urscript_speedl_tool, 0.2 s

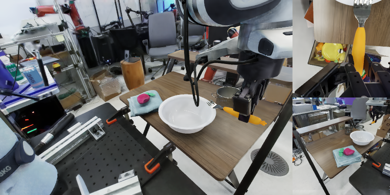R 217 269 283, 1 100 -3, 76 2 65, 21. Camera 420, -8 53 84, 99 15 0

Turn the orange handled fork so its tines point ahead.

speedl(in_tool([0.005, -0.055, 0.001, -0.02, -0.02, 0.74]), a=5)
rq_move(254)
